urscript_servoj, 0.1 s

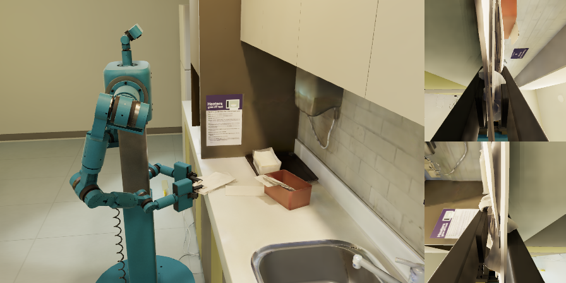R joints 73 -101 51 69 7 29 -116, 314 -45 5, 84 54 0, 0 -1 -100, 9. L joints 102 100 -55 -65 27 -29 -98, 314 20 6, 69 -72 1, -1 0 100, 10. Camera 125 -1769 884, 13 93 -34, 99 -14 0
servoj([1.2815, -1.7619, 0.8863, 1.2078, 0.1300, 0.4995, -2.0220]) # right
rq_move(223) # right
servoj([1.7850, 1.7376, -0.9665, -1.1383, 0.4653, -0.5084, -1.7182]) # left
rq_move(221) # left

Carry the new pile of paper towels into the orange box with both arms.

rq_move(255) # right
rq_move(255) # left
